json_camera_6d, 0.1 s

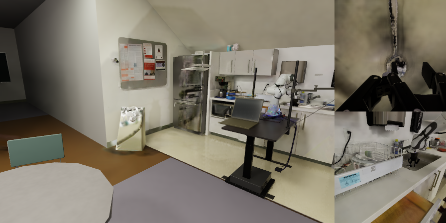R 2116 -50 3088, -2 98 20, 3 20 -98, 42. Camera 587, 0 -97 -23
{"arm": {"position": [2.116, -0.050, 3.088], "rotation": [0.999, 0.009, 0.035, 0.032, 0.199, -0.979], "gripper": 0.042}}

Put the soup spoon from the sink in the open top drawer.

{"arm": {"position": [2.136, -0.015, 3.110], "rotation": [0.998, -0.014, 0.069, 0.070, 0.226, -0.972], "gripper": 0.042}}
